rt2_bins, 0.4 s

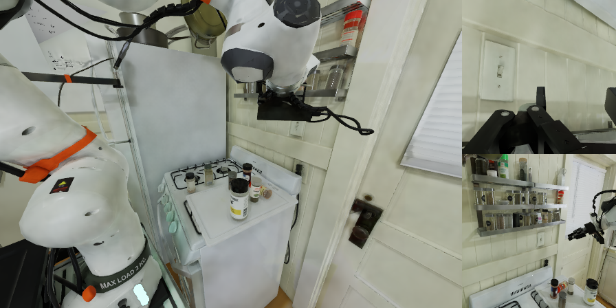R 540 -90 451, 75 43 -51, -50 87 -1, 55. Camera 17 -368 500, 66 66 -36, 71 -70 1

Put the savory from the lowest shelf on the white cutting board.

0 148 153 168 124 137 73 94
